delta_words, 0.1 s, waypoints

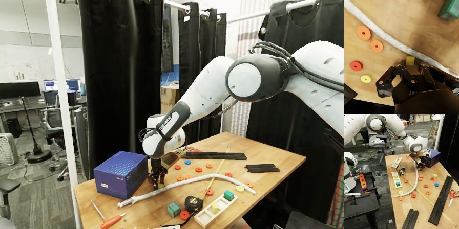R -78 529 705, 0 100 1, -56 0 -83, 40. Camera 541, -1 25 97, 100 3 0

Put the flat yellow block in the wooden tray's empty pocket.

R right 2 up 6 near 3 tipaway 0 open 1
